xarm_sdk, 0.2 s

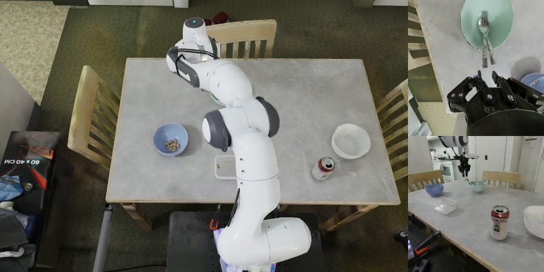R 726 210 125, -2 -1 -100, -100 2 2, 38. Camera -151 159 1333, 45 1 -89, 1 -100 -1
arm.set_servo_cartesian([726.4, 210.5, 124.7, 178.8, -0.5, -91.3])
arm.set_gripper_position(363)

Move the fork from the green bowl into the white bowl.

arm.set_servo_cartesian([728.1, 198.9, 98.7, 180.2, -0.1, -91.2])
arm.set_gripper_position(366)
